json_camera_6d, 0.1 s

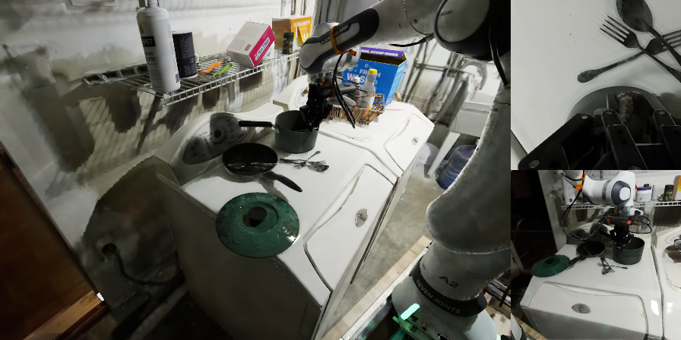R 223 -163 947, 1 85 53, -91 23 -36, 21. Camera 547, 2 -81 -59
{"arm": {"position": [0.223, -0.163, 0.947], "rotation": [0.422, 0.478, -0.770, -0.906, 0.228, -0.356], "gripper": 0.021}}

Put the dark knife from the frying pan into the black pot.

{"arm": {"position": [0.228, -0.166, 0.944], "rotation": [0.420, 0.459, -0.783, -0.907, 0.251, -0.339], "gripper": 0.000}}
